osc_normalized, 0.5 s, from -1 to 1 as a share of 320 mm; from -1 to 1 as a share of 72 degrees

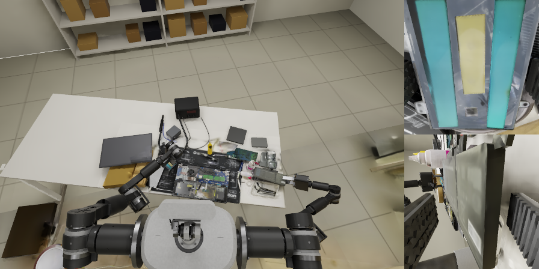R 434 -573 59, 32 88 -35, -9 -34 -93, 49. L 565 208 24, 7 16 -98, -77 63 5, 80. Camera -108 -47 1428, 54 1 -84, 2 -100 0

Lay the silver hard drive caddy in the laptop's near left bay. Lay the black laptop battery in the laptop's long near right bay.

[0.008, 0.011, 0.000, 0.008, -0.005, -0.002, 1.00, 0.008, -0.002, 0.005, 0.006, -0.007, 0.004, 0.23]
